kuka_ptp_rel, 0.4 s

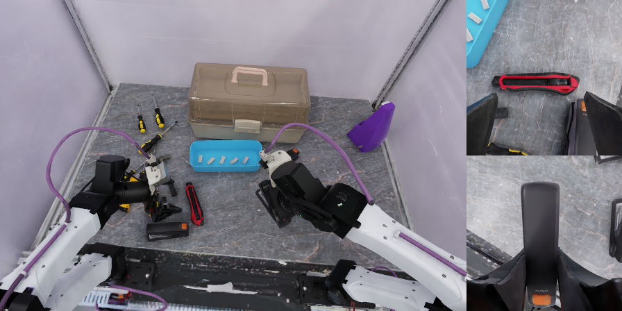R joints 53 60 55 -48 14 15, 176 -117 188, 54 34 -77, 55 -83 2, 29. L joints -5 48 25 -20 52 37, 202 164 131, 37 -83 -42, -91 -41 0, 89. Camera -127 -19 854, 55 3 -83, 7 -100 1

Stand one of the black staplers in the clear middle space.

R: PTP_REL {A1 0.12, A2 6.85, A3 -2.64, A4 10.24, A5 -3.80, A6 -4.27}
R: GRIP(0.0)
